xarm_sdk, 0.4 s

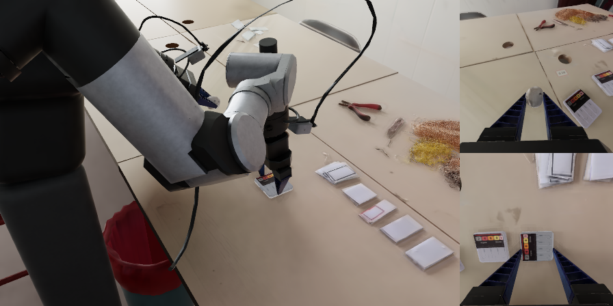R 386 -97 17, 20 1 -98, -1 -100 -1, 67. L 412 226 56, 78 -24 -57, -29 -96 0, 34. Camera -47 -659 623, 40 69 -60, 87 -50 0
right.set_servo_cartesian([386.1, -96.7, 16.7, -179.1, -11.7, -0.8])
right.set_gripper_position(552)
left.set_servo_cartesian([411.6, 226.1, 56.4, -179.7, -55.0, -17.3])
left.set_gripper_position(283)

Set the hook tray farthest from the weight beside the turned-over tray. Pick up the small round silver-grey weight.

right.set_servo_cartesian([385.8, -97.3, 32.7, -179.4, -12.0, -0.1])
right.set_gripper_position(649)
left.set_servo_cartesian([376.0, 148.7, 39.9, -180.7, -54.5, -28.1])
left.set_gripper_position(167)
